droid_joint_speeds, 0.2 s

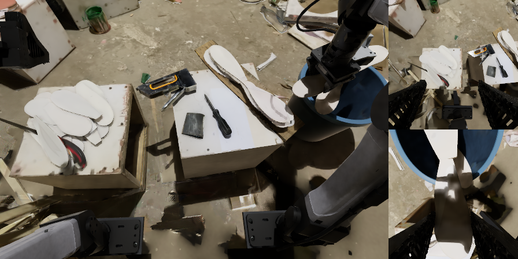R joints -17 117 97 -68 11 54, 375 -376 85, -2 -19 -98, -95 -30 8, 62. L joints 13 76 98 -84 7 10, 274 274 307, 47 -1 -88, 1 -100 1, 94. Camera 43 7 545, 39 -3 -92, -4 -100 2

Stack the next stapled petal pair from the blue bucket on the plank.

[0.10, -0.23, -0.31, 0.15, -0.11, -0.62, 0.38, 0.00, 0.00, 0.00, 0.00, 0.00, 0.00, 0.00]
